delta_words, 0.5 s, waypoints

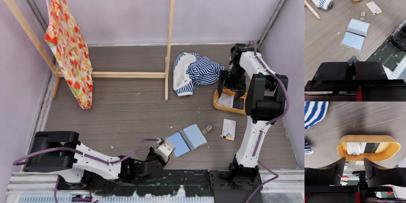R 321 896 535, -1 100 0, 97 1 -25, 64. L 30 902 261, 61 48 63, 72 0 -70, 0. Camera 960, -2 87 50, 100 3 0

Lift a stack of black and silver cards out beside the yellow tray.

R left 5 down 33 cw 4 close 1 L right 0
